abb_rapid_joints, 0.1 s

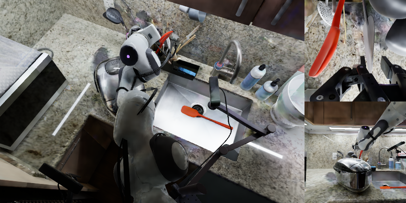R joints 5 58 -50 -72 7 171 43, 819 -437 300, 54 -68 -50, 80 59 7, 29. Camera 245 -1 1008, 34 -27 -90, -62 -78 0
MoveAbsJ [5.5,58.2,-49.6,-71.7,6.8,170.7,42.9], vmax, fine, tool0;
g_MoveTo 28.7;

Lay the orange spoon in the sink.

MoveAbsJ [14.0,53.1,-54.7,-85.0,7.3,174.6,45.7], vmax, fine, tool0;
g_MoveTo 28.9;
